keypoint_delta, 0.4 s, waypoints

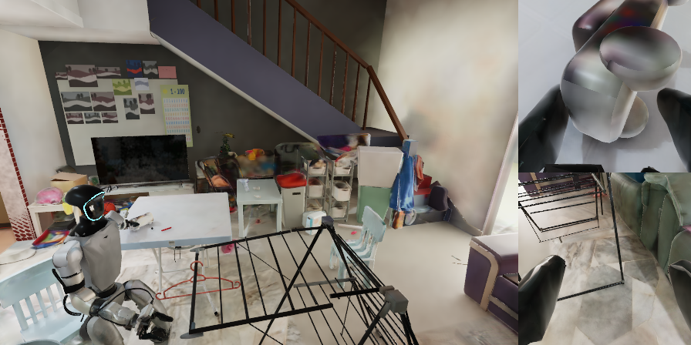R -371 891 783, 95 31 -6, -9 10 -99, 72. L -840 868 1549, 28 45 85, 95 -23 -20, 61. Camera 907, 0 31 95, 100 0 0

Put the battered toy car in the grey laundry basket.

R500500500 L515509487474491507565472495
